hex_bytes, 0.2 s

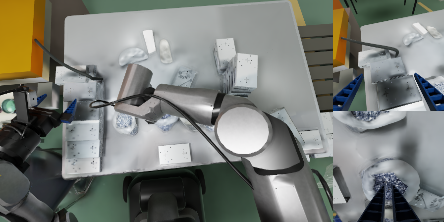R -32 665 124, 15 99 1, -9 0 100, 10. L -362 549 138, 12 59 80, 99 2 -16, 101. Camera 754, 1 98 18, 100 -1 0

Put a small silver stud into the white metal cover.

7FD805801800800800E82800800800800800800000
